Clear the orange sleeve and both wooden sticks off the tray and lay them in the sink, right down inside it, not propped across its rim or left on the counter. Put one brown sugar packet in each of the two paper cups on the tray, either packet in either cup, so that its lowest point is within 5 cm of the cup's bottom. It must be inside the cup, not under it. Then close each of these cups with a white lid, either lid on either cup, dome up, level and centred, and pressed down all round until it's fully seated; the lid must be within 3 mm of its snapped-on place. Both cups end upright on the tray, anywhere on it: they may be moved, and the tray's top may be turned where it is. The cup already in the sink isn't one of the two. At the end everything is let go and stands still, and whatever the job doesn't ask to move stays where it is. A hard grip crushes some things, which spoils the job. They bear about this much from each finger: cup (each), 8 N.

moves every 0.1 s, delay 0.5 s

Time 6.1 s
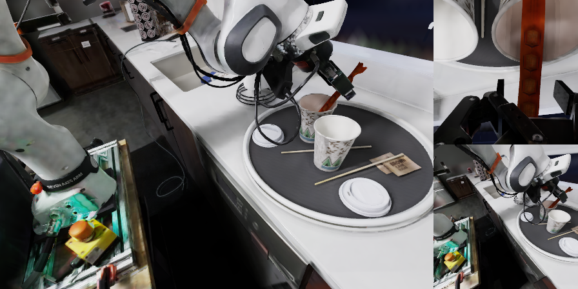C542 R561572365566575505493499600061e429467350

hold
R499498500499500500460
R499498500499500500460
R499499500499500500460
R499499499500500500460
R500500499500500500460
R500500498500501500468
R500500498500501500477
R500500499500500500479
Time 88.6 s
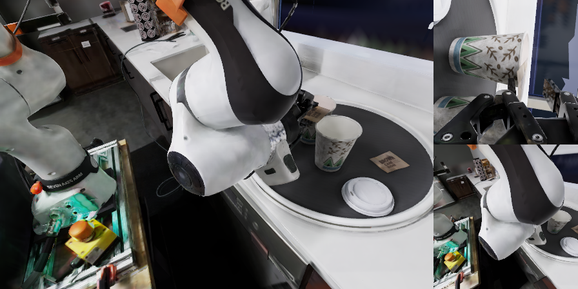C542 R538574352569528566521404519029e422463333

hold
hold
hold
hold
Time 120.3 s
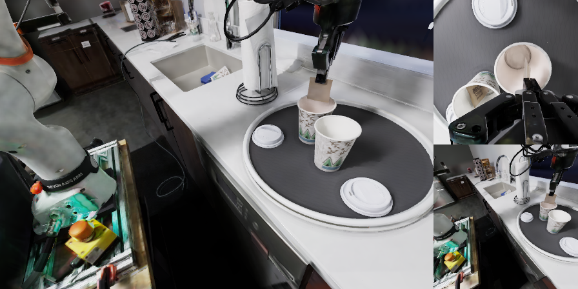C542 R545566364498600500560502580002e432469347

R500523500501499497497
R499513500
R499506500
R499503500
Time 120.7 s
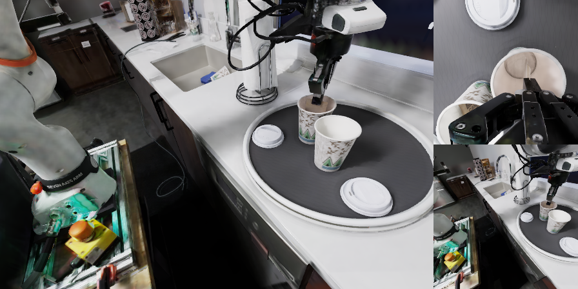C542 R545581364497600500560502580002e436472348

hold
R499501500500499497514
R498501500500499498509
R497500499500499499508
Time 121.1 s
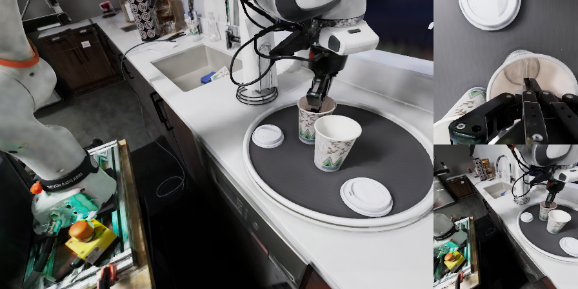C542 R545586364497600500560502580002e438474348

R497498499
R497497499
R498496499
R499497500
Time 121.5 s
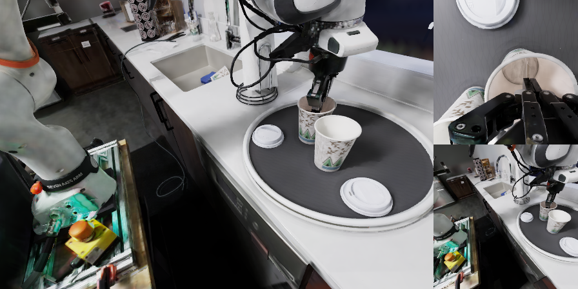C542 R546587365499600500560500580012e438473348

hold
hold
hold
hold
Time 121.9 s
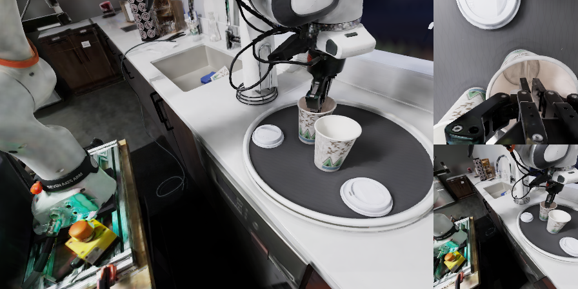C542 R545587364500600500559500580011e437473348

hold
hold
hold
R500490500
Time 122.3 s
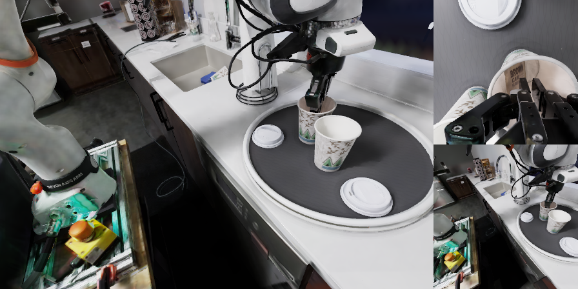C542 R545586364500600500559500581011e436472348

R500479500
R500462500
R500448499
R501448493
R502455486
R506472471
R509486458
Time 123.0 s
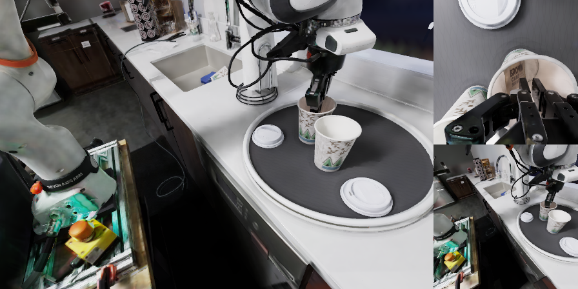C542 R545583364500600500559500581011e435471348

R514497440502499502500
R518501428502499502500
R521503422503498502540
R524504422503498502540
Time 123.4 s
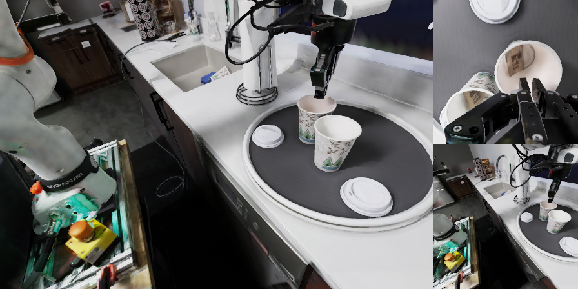C542 R546569361501600499559500581011e432469346

R524509432503498502540
R524513442503498502540
R521524459504499502540
R519533471504499501540
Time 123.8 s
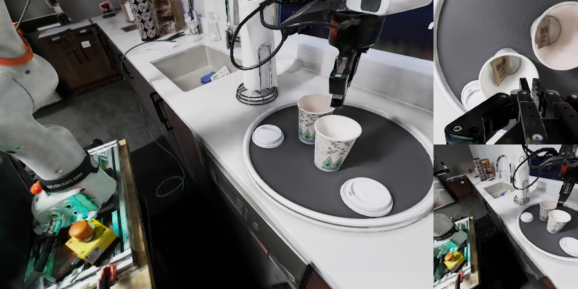C542 R549568339501600497558501581014e433469342

R515548485504499501539
R514559494503499500530
R513558499503500500522
R512554502502500499513
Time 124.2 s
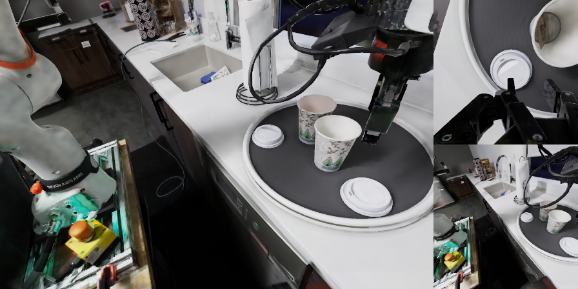C542 R554570318501600497557502582048e438474336

R510540502503501499505
R509528503
R508515503503501499500
R508507503
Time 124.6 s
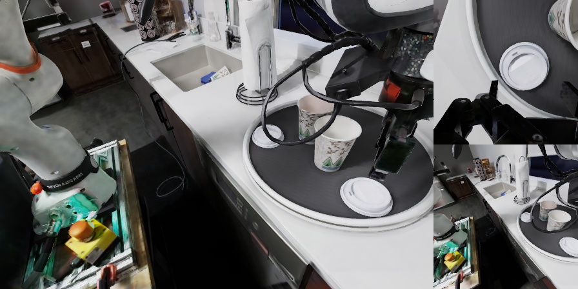C542 R555584313499600498556502583083e443479334

R508503503
R508502503502500498500
R508502503502500498500
R507503502
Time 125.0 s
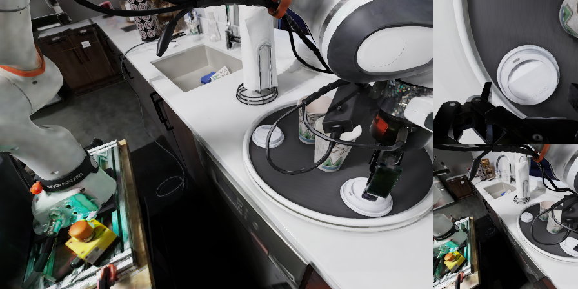C542 R556595313498600498556502583088e447484333

R505503502
R504503501
R502502500
hold
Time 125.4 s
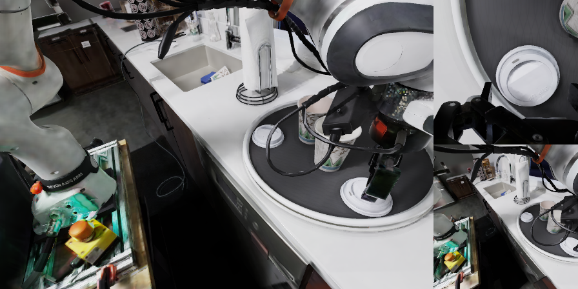C542 R556595313499600499556501583088e447484333

hold
hold
hold
R499506500
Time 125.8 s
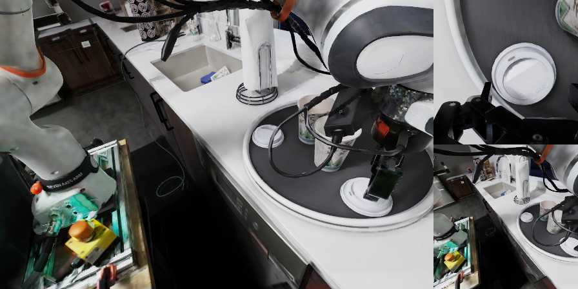C542 R557596314500600500556500583088e448485333

R499512500
R499513500
R499515500
R499514500
R499512500
R499511500
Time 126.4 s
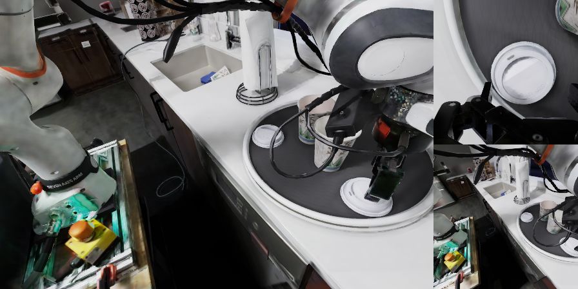C542 R558596314500600500556500583088e448486333

R498507500
R498507500
R498508500
R498507501
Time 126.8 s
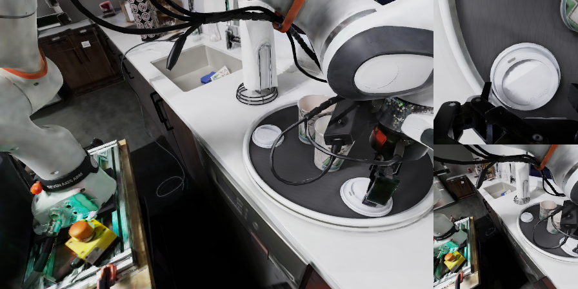C542 R558601314500600500556500583088e450487333

R498506501
R498503501
R498502501
hold
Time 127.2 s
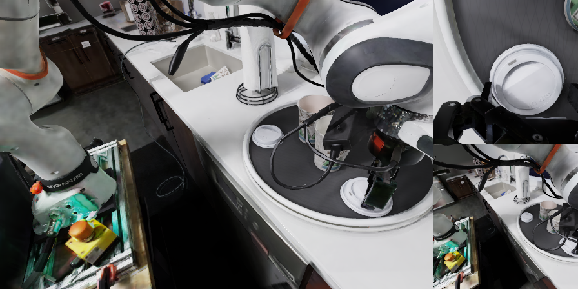C542 R558603314500600500556500583088e450488333

hold
R498500501
R498500501
R498500501
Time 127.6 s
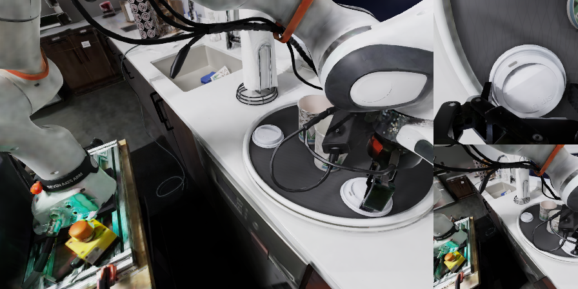C542 R558604313500600500556500583088e451489333

R498500500
R498500500
R498500500
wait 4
R499499500500501500460
R499499500500501500460
R499499500500500500460
R499499500500500500460
R499499500500500500460
R499499500500500500460
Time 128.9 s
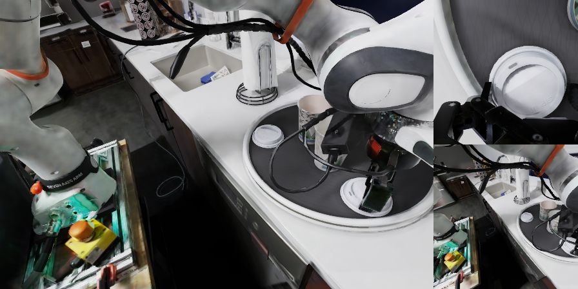C542 R558605314500600500556500583085e451489333

R499499500500500500460
hold
hold
hold
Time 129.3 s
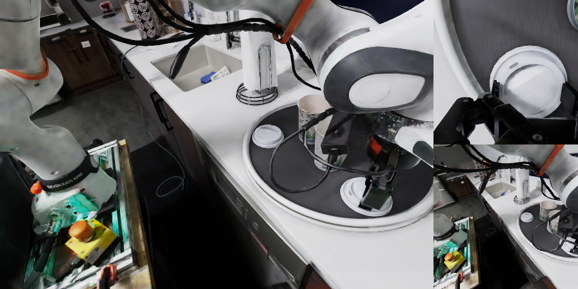C542 R558605314500600500556500583070e451489333

hold
R500488500
R500477500
R500455500
R498437500
R496423501
R496416500
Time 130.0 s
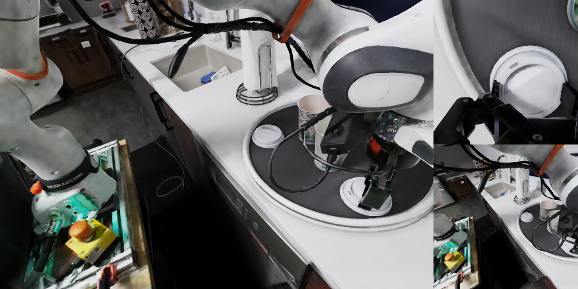C542 R557604314500600500556500583070e450487333

R495425503
R494438506
R491460517500501503490
R489476528499501503490
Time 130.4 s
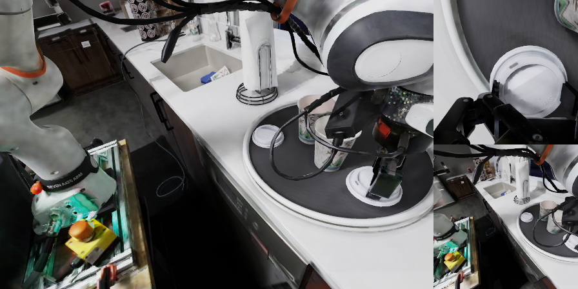C542 R558590314502600500556499583070e446483333

R485491545499501503490
R479501557499502503490
R476505556499502503490
R478505548498502502490
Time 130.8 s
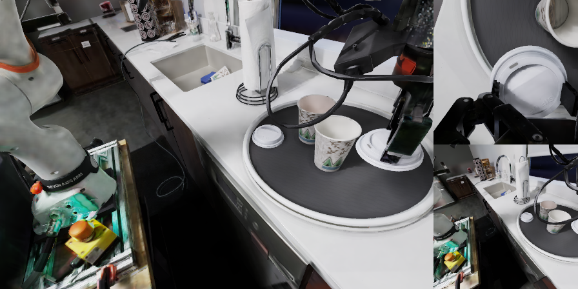C542 R557568316502600501555498583070e440475335

R483503532498503500490
R488501518498503500490
R493500506497503500490
R497500499497502500490
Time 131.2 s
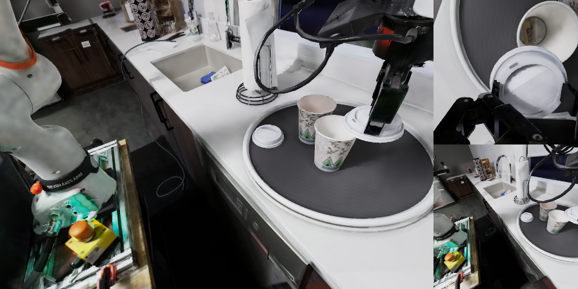C542 R553566331500600502554498584070e436472339

R500500497497502499490
R501500496497502499490
R502499496497502500490
R502499497497502500490
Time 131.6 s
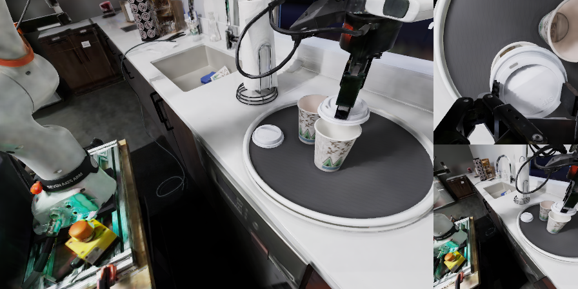C542 R548567341499600503554498584070e433469342

R502499497497502500490
R502499498
R502499498
R502499498
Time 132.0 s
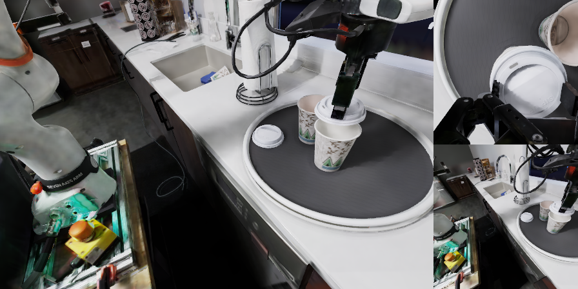C542 R547567341499600503555498584070e432468342

R502499498
R502499498
R502499499
R502500500
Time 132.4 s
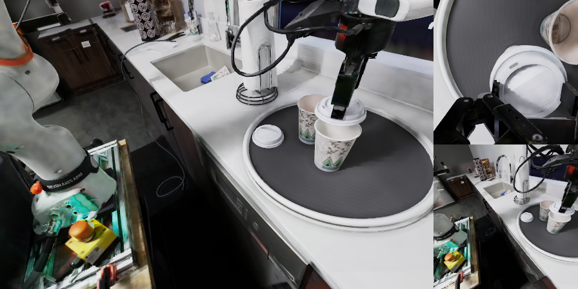C542 R547567340499600501556500583070e432468342

hold
hold
hold
hold
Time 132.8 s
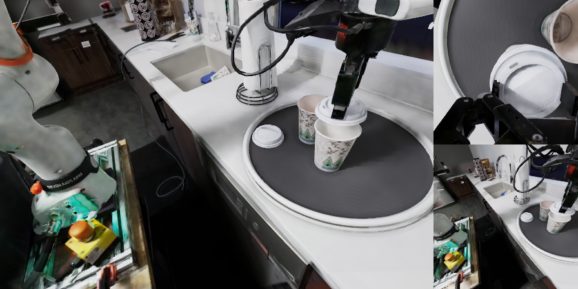C542 R547567340500600500556500583070e432469342

R501511500
R501519500
R501520500
R501523500
R501523500
R500518500
R498517500
R498515501
R497515501
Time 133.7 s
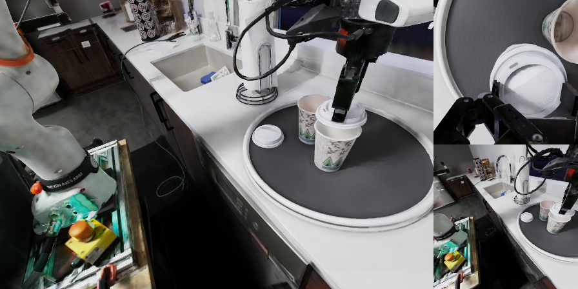C542 R548571340499600500556500583070e433469342

R497513501
R496513500
R495512500
R494514500
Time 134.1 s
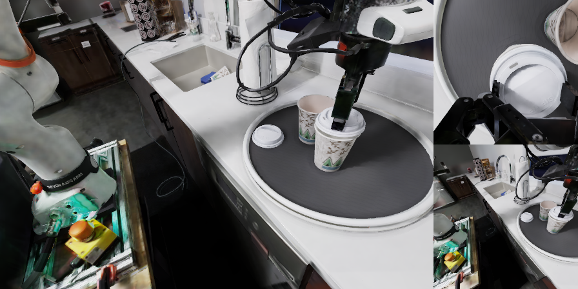C542 R549575340499600500556501583070e435471342

R494514501
R495511501
R495510502
R495510502
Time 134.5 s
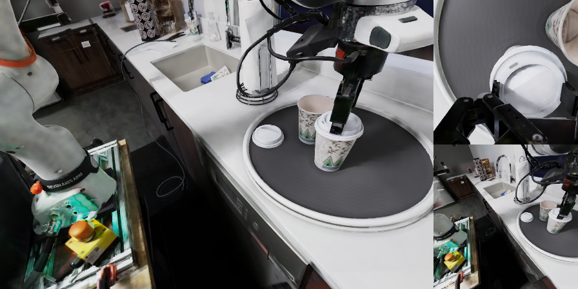C542 R548577340499600500556501583070e435471342

R495510502
R495510502
R494509503
R494509503
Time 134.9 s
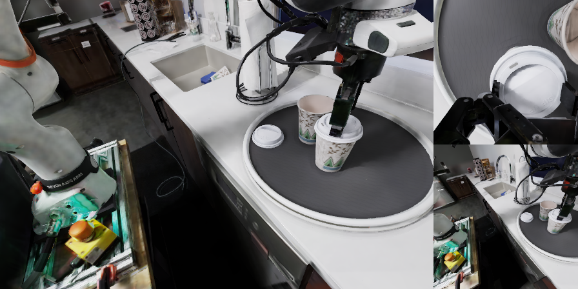C542 R548578339500600500557500582070e435471342

R494509503
R496504502
R499499502
R499499502501499500518
R499499502501499500518
R499499502501499500518
R499499502501499500512
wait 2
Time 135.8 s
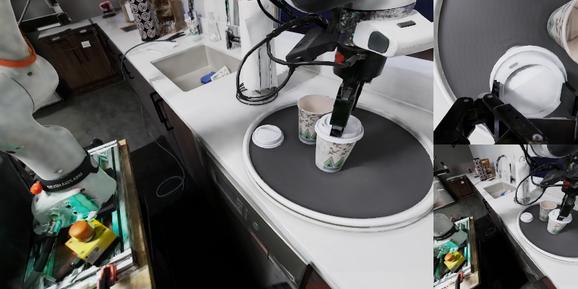C542 R549578339500600500557500582070e435471342

hold
hold
hold
hold
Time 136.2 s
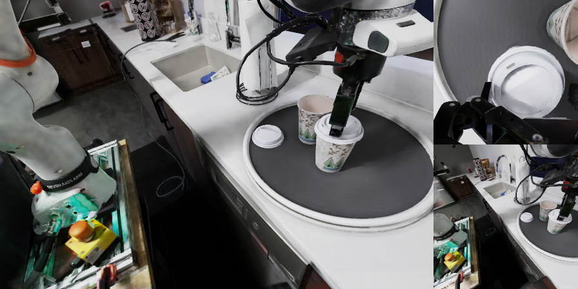C542 R549578339500600500557500583088e435471342

hold
hold
R498489500
R498479500
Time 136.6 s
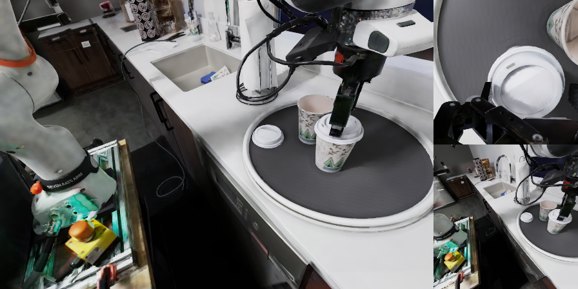C542 R549578339500600500556500583088e435471342

R493472504
R488469509
R477479520
R467490530
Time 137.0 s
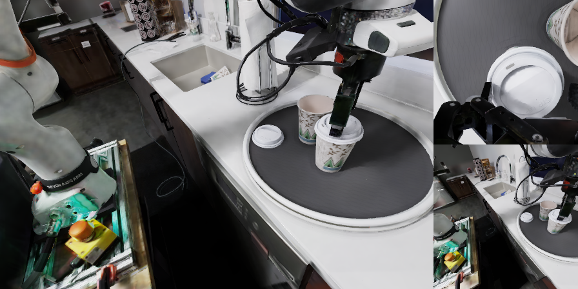C542 R549578340500600500556500583088e435471342

R452503544
R441510553
R438513556499501500500
R436513555
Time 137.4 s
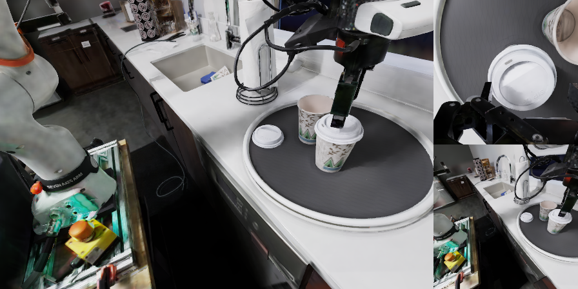C542 R548570341502600501555499583088e431468343

R444517545
R452522535
R466533521
R477543512
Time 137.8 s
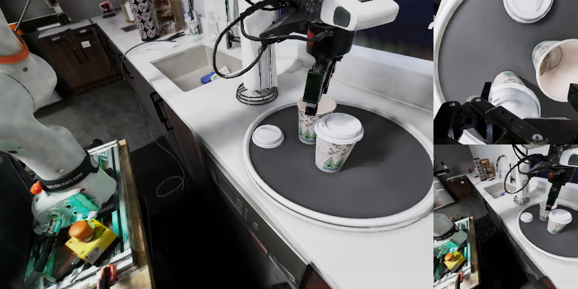C542 R535573355499600502554499584088e424464346

R488545504
R496544501498501499500
R502535500
R506527501
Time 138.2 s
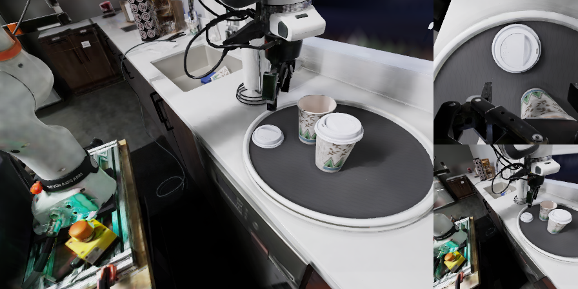C542 R520579369498600502553499585088e417460348

R507516501
R507508501
R507503501
R507501501
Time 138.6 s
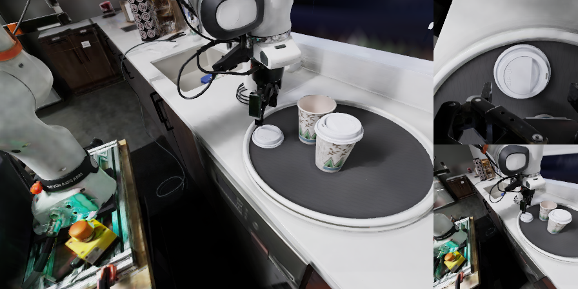C542 R515592370498600502554499584088e418461349

R507501501
R506501501
R505501502
R504501502
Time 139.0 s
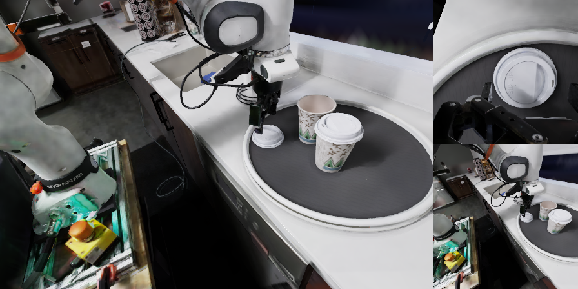C542 R515596370498600502554499584088e421462349

R503501501
R502501500
hold
hold
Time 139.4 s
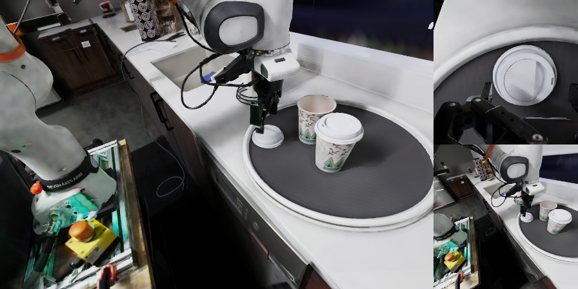C542 R516596370500600501554500584088e421462349

hold
hold
hold
R499506499
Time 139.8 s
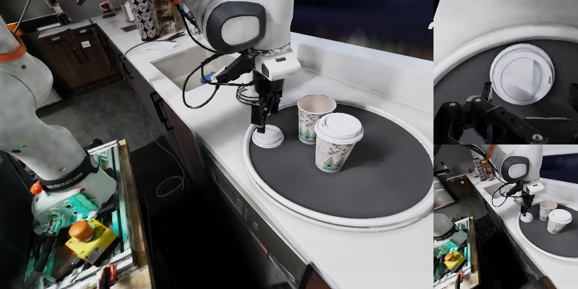C542 R517596370500600500554500584088e422463350

R499511498
R500512498
R500514498
R500514497
R500513497
R500512497
R500509497
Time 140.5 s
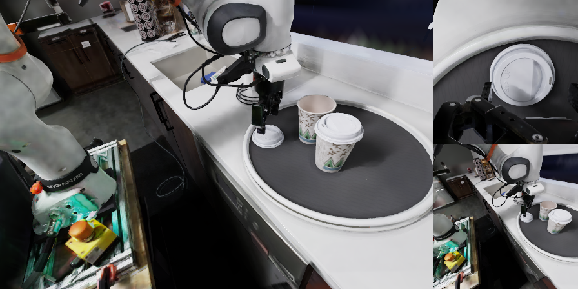C542 R517598370499600500554500584088e423463350

R500508496
R500508496
R500507496
R500505496
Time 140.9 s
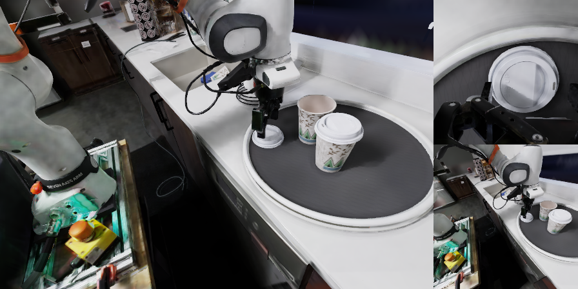C542 R517601370499600500554500584088e425465350

R500503496
R500502496
R500501496
R500501497
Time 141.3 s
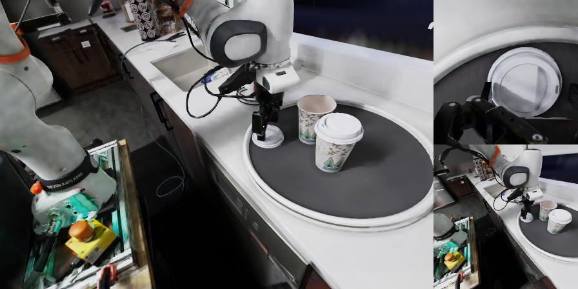C542 R517604370499600500554500584088e427465350

R499501498
R499501499
hold
hold
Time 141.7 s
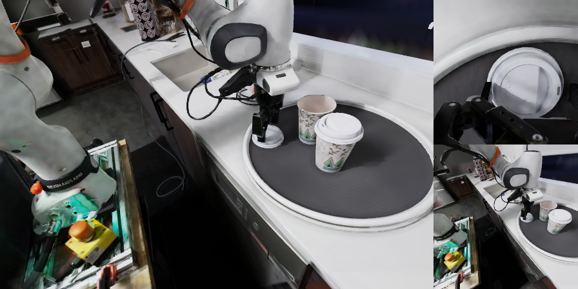C542 R517604370499600500555500584088e427466350

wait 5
R499499500500500500460
R499499500500500500460
R499499500500500500460
R499499500500500500460
R499499500500500500460
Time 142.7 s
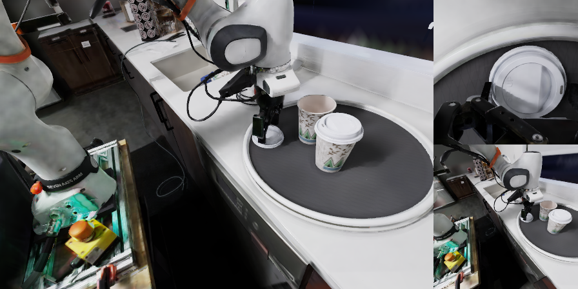C542 R517605369500600500554500584088e427466350

R499499500500500500460
R499499500500500500460
hold
hold
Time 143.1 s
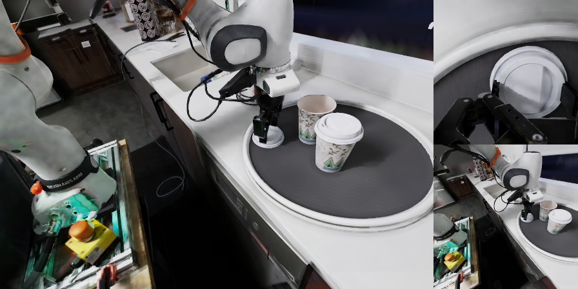C542 R517605369500600500554500584070e427466350

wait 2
R499486500
R499474500
R499448500
R497428500
R499416499
R503412500
R516426498
